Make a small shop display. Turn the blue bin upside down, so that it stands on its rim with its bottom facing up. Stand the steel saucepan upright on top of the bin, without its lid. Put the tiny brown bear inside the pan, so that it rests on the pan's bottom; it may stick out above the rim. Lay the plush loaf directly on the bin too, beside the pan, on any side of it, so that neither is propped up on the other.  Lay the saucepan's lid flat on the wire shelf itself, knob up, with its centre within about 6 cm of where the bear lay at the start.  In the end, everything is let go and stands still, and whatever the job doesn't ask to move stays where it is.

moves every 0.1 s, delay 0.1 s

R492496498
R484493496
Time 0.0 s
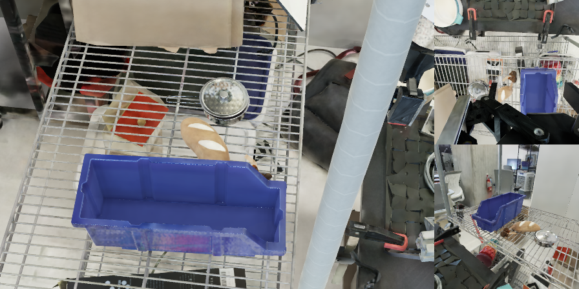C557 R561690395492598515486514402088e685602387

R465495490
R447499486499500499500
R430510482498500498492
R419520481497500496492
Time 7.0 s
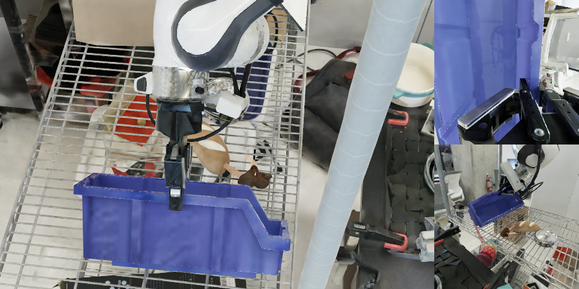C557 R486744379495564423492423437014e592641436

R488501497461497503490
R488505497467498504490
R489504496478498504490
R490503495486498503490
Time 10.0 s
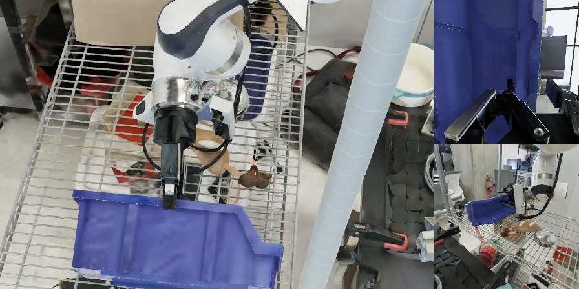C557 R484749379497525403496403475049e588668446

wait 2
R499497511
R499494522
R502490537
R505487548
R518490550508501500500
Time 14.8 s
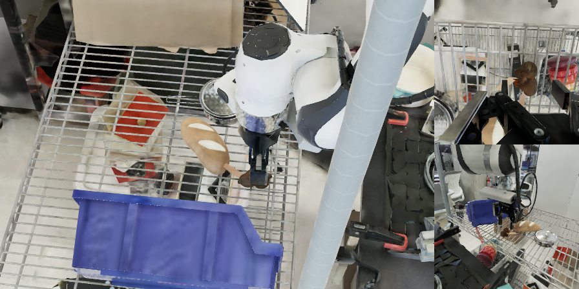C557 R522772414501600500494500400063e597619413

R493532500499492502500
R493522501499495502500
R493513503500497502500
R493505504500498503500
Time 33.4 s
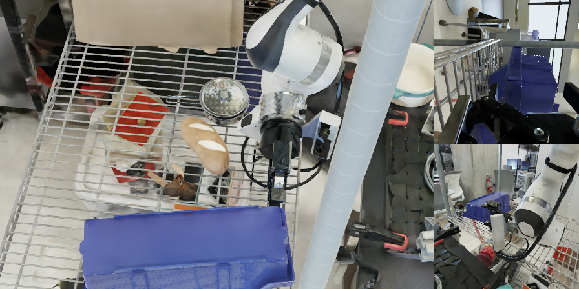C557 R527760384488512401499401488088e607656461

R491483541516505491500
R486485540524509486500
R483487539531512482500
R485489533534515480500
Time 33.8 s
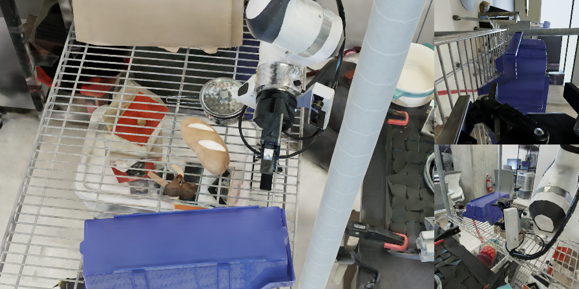C557 R522757398483524404492403477088e609648460

R488491528536516479500
R491495525537516478500
R493498526537517478500
R493499528537518479500
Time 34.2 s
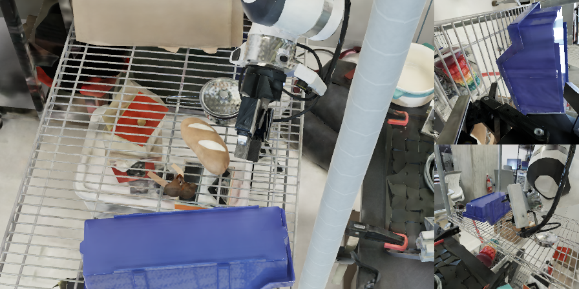C557 R515755406478552418473416454088e609633450

R494500530537518479500
R494502531537518480500
R492502533536519480500
R489504534536519481500
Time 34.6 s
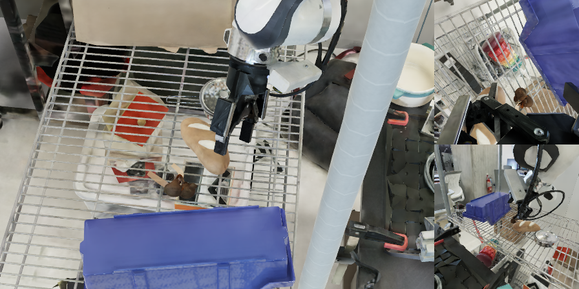C557 R508756414482584449446448433088e604620430

R485505535535520482500
R480509536532519485500
R476513537530518487500
R479518533521513490500
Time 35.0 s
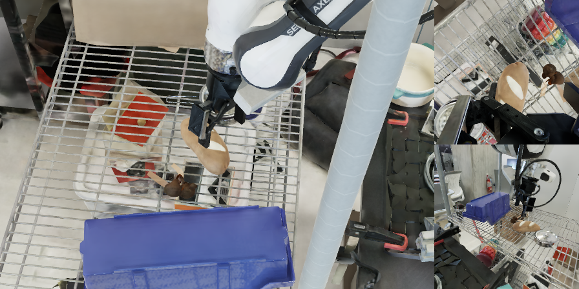C557 R504756423493598484429484432088e599619415

R482524530513509492500
R489524523507506495500
R495520518503504496500
R500515511502502497500
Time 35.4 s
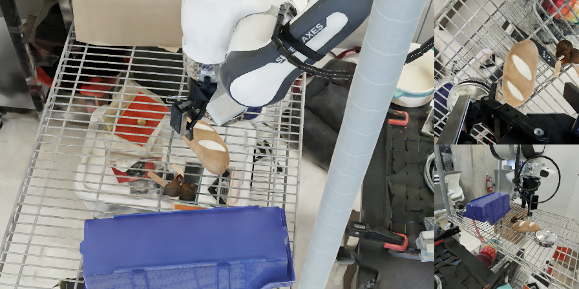C557 R498759429498600498423497437088e593623409

R502510505501502498500
R502508503
R503508502
R503507502
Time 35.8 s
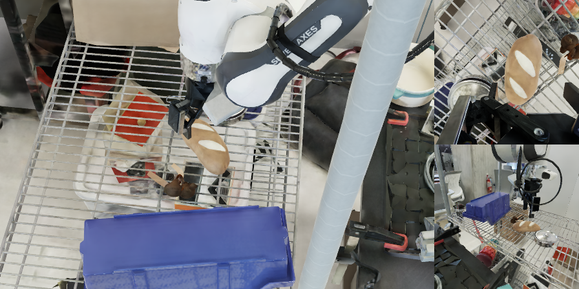C557 R498760431498600499422498438088e592624409

R502506501
R501504501
hold
hold
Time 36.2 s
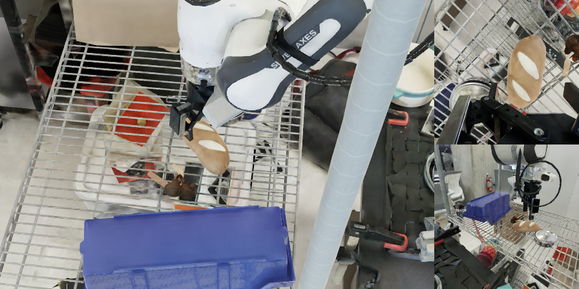C557 R499762431500600500421500438088e591625409

hold
hold
hold
hold
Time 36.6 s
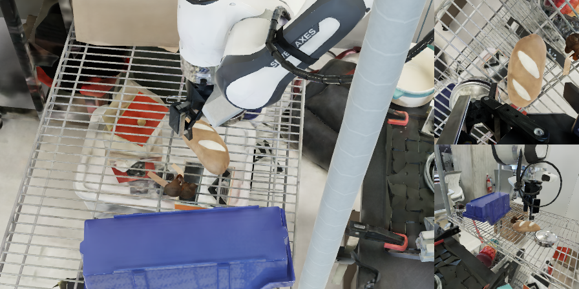C557 R498762432500600500421500439088e591626410

hold
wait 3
R497511502500504499500
R494522504500508499500
R492535504500509500500
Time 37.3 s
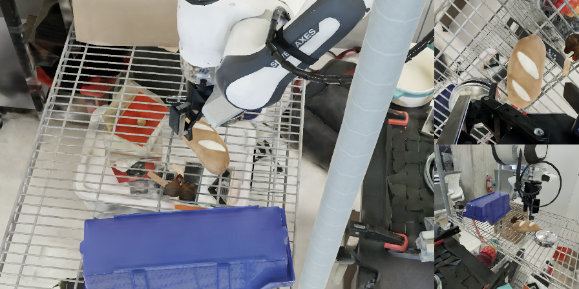C557 R498763432500600500420500440088e590626410

R491545504500509500500
R491544504500506501500
R490538504500504502500
R490525503500503503500
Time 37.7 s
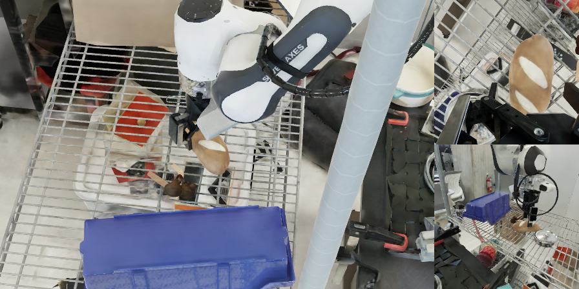C557 R499773432502600499417502445088e586632411

R490513502500502503500
R491505502500502503500
R491501501500502503500
R493502501500502503460
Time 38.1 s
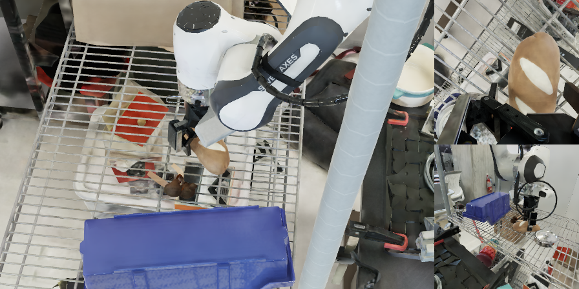C557 R498778433502600500416502445088e584636412

R494503501500502502460
R496504501500501502460
R497504501501500501460
R498503500501500501460
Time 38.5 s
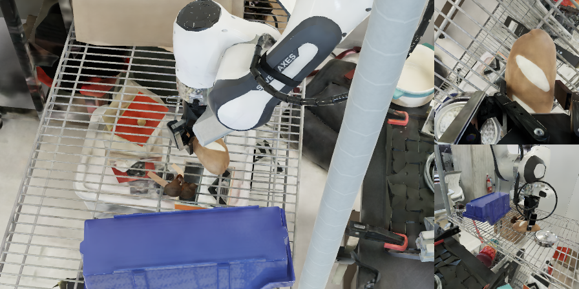C557 R496778433501600499415500447061e584636412

R499503500501500500460
R500503500501500500460
R500503500501500500460
R500502500500500500460
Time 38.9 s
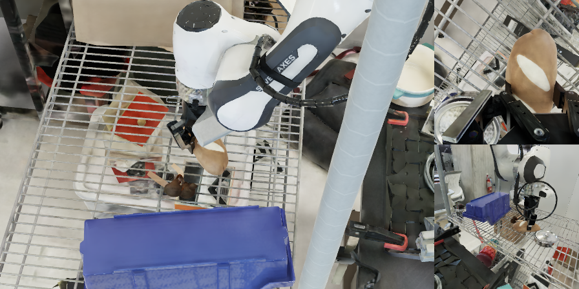C557 R496778433500600499415500447054e584636411

R500502500
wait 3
R500489500
R500478499
R502458493500495500490
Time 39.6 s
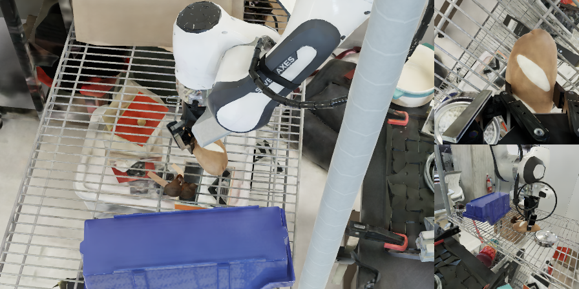C557 R496778433500600500415500447054e584637411

R505438486500491500490
R512421471500480499490
R521410458500470498490
R529414446500463497490
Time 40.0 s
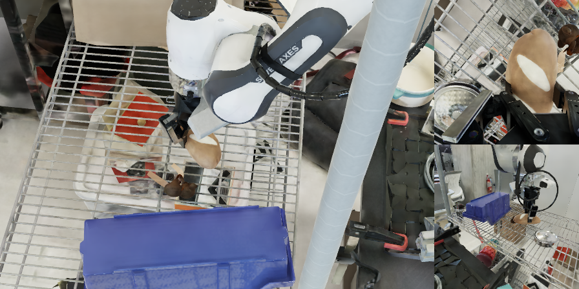C557 R492769431498600500419498442054e586632409

R535423440501459497490
R538436438502457497490
R539447437502456497490
R539456434502456497490
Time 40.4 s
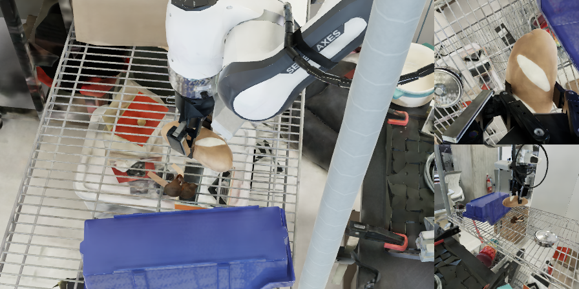C557 R495746410498600498450497414054e597618404

R539461432503456498490
R537468434503461498490
R536474436503465499490
R534482446504475499490
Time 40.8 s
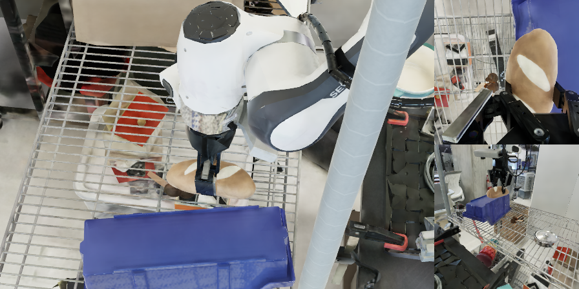C557 R501737387499600497488497401054e604612399

R531489454504483499490
R526499471504490499490
R521506484504494499490
R515511497504497500490
